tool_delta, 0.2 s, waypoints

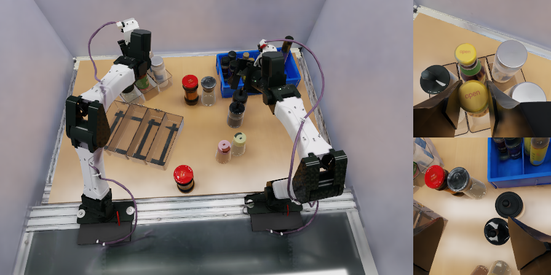R 124 713 590, -33 51 79, 92 35 16, 86. L -293 748 752, -44 39 81, 89 4 46, 32. Camera 955, 0 89 46, 100 0 0

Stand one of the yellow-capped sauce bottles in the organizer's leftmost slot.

R500500500 L589498451495510492483
